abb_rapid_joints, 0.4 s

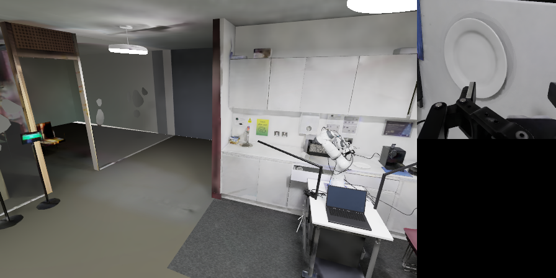R joints -80 -42 69 -150 14 146 -30, 431 -194 110, 8 -57 -82, -11 81 -57, 88. Camera -2589 581 1160, 88 36 -30, 37 -93 0
MoveAbsJ [-80.4,-42.2,69.3,-150.2,13.6,145.9,-30.3], vmax, fine, tool0;
g_MoveTo 87.6;

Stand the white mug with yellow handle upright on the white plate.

MoveAbsJ [-77.1,-42.7,65.4,-149.6,13.5,141.7,-31.1], vmax, fine, tool0;
